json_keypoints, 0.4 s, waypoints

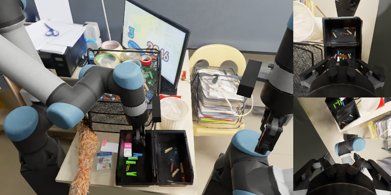R -128 -327 409, 0 -8 -100, 91 -41 3, 85. L 8 -33 172, 1 -13 -99, -100 -9 0, 36. Camera -448 -87 794, 73 6 -68, 10 -99 2
{"right": {"points": [-128.1, -317.0, 529.0, -176.1, -305.3, 407.7, -80.3, -348.0, 411.1]}, "left": {"points": [6.7, -17.0, 291.3, -19.3, -35.3, 172.3, 36.1, -30.3, 172.4]}}

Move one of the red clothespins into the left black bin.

{"right": {"points": [-127.9, -317.8, 529.0, -176.2, -306.2, 407.8, -80.3, -348.6, 410.9]}, "left": {"points": [-3.3, -32.3, 166.6, -12.6, -34.9, 46.6, 7.5, -32.6, 46.7]}}
